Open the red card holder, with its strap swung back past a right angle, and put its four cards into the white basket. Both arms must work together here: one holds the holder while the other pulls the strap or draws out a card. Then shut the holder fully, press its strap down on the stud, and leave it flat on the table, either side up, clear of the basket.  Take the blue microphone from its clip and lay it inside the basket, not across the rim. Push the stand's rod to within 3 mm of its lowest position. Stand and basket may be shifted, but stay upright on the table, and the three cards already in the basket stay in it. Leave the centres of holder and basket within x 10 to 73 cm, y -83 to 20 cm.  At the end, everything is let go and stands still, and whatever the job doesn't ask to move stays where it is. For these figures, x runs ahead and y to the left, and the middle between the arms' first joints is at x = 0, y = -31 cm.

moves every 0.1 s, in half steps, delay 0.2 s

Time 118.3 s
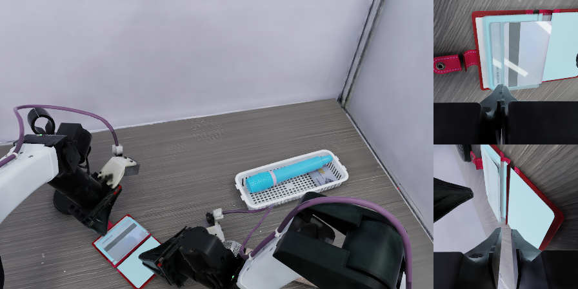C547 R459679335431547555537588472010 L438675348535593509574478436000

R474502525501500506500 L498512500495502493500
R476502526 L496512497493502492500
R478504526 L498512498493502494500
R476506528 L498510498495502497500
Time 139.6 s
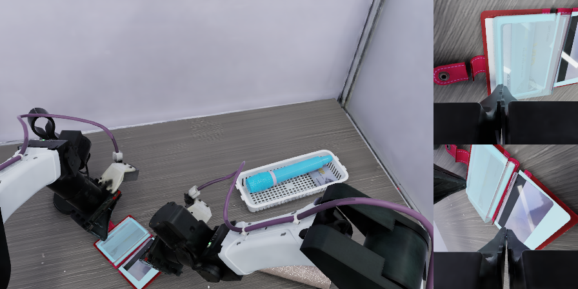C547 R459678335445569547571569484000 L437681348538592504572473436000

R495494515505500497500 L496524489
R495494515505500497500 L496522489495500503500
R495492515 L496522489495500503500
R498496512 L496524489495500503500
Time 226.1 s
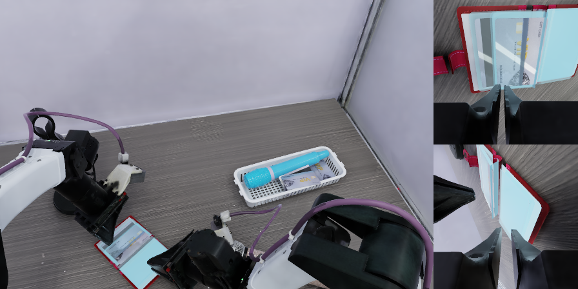C547 R464679333432550554541587472010 L441677344536593504573474437004

R465500531502504511500 L489498524507500495500
R469500530502502509500 L491490523507500495500
R466500534502502509500 L494486521507500495500
R472500529502502509500 L494484521507500495500
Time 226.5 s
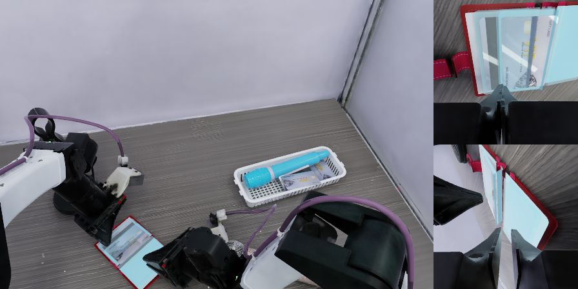C547 R461680335431548555539588471010 L440680344537593502572473436000

R476502528503502507500 L494486521507500495500
R474502525503502507500 L494486517507500495500
R472502529503502507500 L496492509
R472504529503502507500
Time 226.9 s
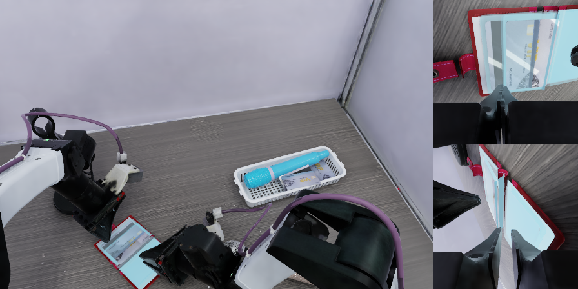C547 R459681337431548555538588471010 L439679346538593504572474436000

R478504526503502507500
R483504521503502505500
R486504519
R486504518
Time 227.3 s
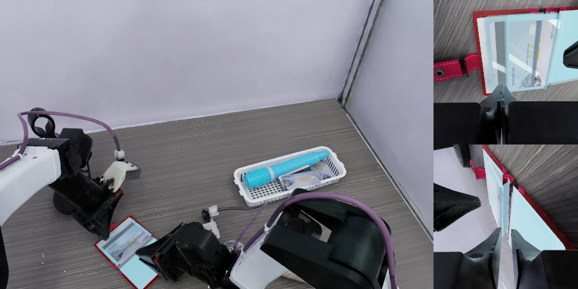C547 R457681339430546555537589472010 L439678347539592505571473435000

R488504518
R488504518
R491506514
R496504509
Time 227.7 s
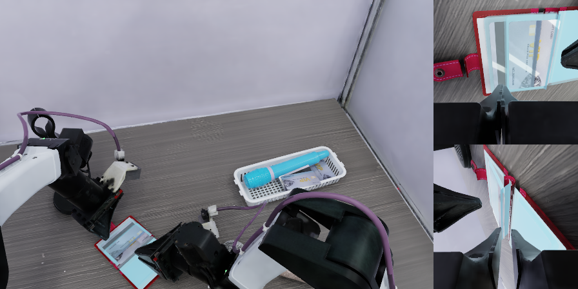C547 R456681339430546555536589472010 L439678347539592505571473435000

R499504504
R502504500
R502504500
R502504500
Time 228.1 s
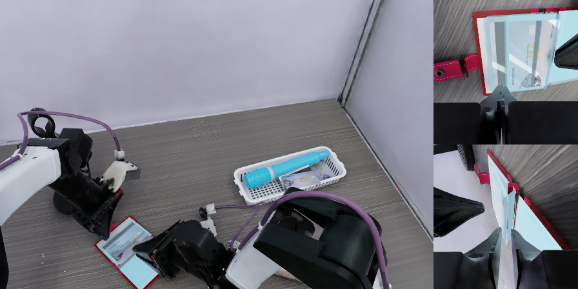C547 R455681341430544556535590472010 L439678347539592505571473435000

R502504500
R502504500
R502504500
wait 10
R500502502
R495504505
R492504509
R490504508
R495502505
hold
hold
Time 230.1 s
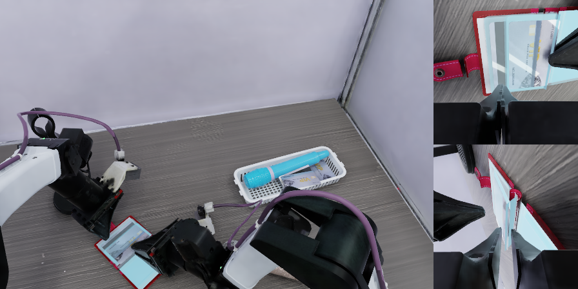C547 R454682342430544556535590473010 L439678347539592505571473435000

hold
L498512502
L495524503
R500500498498500500495 L494534501500498502500
R500500498498500500495 L494542499
R500498498498500502491 L489552492493498505500
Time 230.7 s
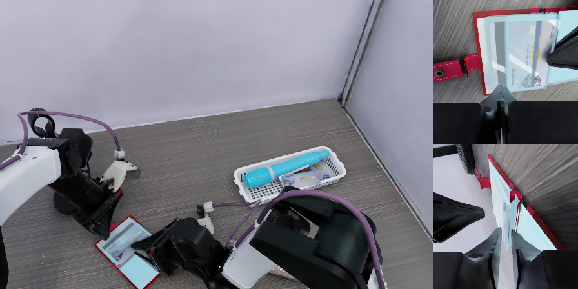C547 R454682343430544556535590473009 L439678347539592505571474435000

R498496498 L486556489490498508500
R498496498 L486548491492498507500
R503496495 L488546491492498507500
R506496493 L489538492493498505500
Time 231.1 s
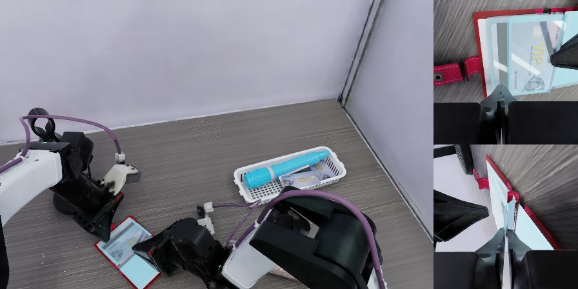C547 R454683343430545556535589472002 L439681347538592505572474435000

R513496486 L491534494495498505500
R516496483 L491532494493498505500
R519496479 L491532494493498503500
R521492478 L491530492493498503500
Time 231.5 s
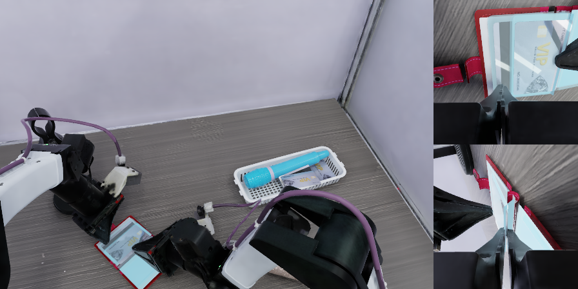C547 R454682342430545556535589472002 L438682346537593505572474435000

R524492474 L493530492493498503500
R526488475 L493530492493498503500
R524488474 L493528492493500503500
R519490479 L493528492493500503500
